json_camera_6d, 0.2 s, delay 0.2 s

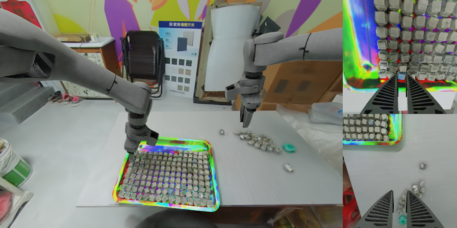R 351 41 669, 18 78 60, 9 -63 78, 33. L -195 218 692, -26 74 62, -6 63 -78, 21. Base. Camera 654, 0 -78 -63
{"right": {"position": [0.351, 0.041, 0.669], "rotation": [-0.980, 0.086, 0.180, 0.088, -0.625, 0.776], "gripper": 0.033}, "left": {"position": [-0.195, 0.218, 0.692], "rotation": [0.964, 0.239, 0.115, -0.062, 0.627, -0.777], "gripper": 0.021}, "base": [0.000, 0.000, 0.000]}

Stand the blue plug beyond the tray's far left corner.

{"right": {"position": [0.351, 0.041, 0.669], "rotation": [-0.980, 0.087, 0.179, 0.086, -0.624, 0.777], "gripper": 0.034}, "left": {"position": [-0.195, 0.221, 0.693], "rotation": [0.964, 0.239, 0.115, -0.062, 0.627, -0.777], "gripper": 0.022}, "base": [0.000, 0.000, 0.000]}
